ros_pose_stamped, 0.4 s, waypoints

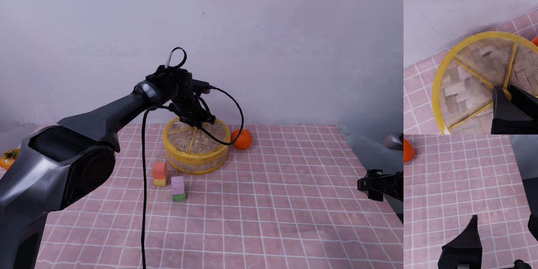R 242 -349 163, 56 -12 -82, -20 -98 1, 70. L 511 34 114, 41 -20 -89, -46 -89 -1, 15. Camera 13 26 522, 74 -1 -67, -1 -100 0
right_pose: {position: {x: 0.2418, y: -0.3490, z: 0.1628}, orientation: {x: 0.950, y: -0.092, z: 0.295, w: 0.033}}
right_gripper: {position: 0.0696}
left_pose: {position: {x: 0.5110, y: 0.0342, z: 0.1135}, orientation: {x: 0.945, y: -0.230, z: 0.227, w: 0.050}}
left_gripper: {position: 0.0153}

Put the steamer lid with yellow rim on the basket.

right_pose: {position: {x: 0.2416, y: -0.3490, z: 0.1625}, orientation: {x: 0.950, y: -0.092, z: 0.295, w: 0.033}}
right_gripper: {position: 0.0697}
left_pose: {position: {x: 0.5050, y: 0.0331, z: 0.1226}, orientation: {x: 0.946, y: -0.231, z: 0.219, w: 0.051}}
left_gripper: {position: 0.0000}
